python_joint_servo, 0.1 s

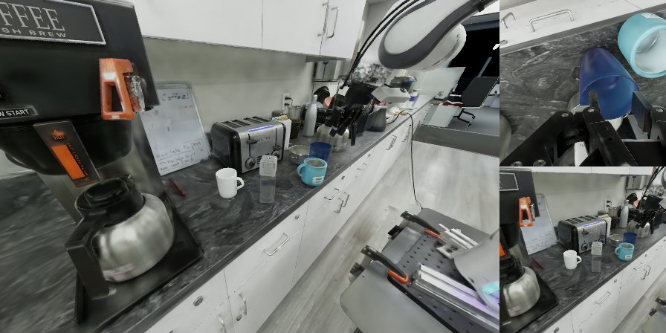R joints 0 -23 1 -152 8 145 -1, 458 14 184, 26 6 -96, 8 99 9, 38. Camera 130 583 368, 75 -45 -49, -52 -85 -2
arm.servo_j([0.001, -0.394, 0.009, -2.654, 0.141, 2.527, -0.026])
arm.gripper.move(0.038)

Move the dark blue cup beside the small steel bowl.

arm.servo_j([0.008, -0.325, -0.028, -2.627, 0.149, 2.606, -0.115])
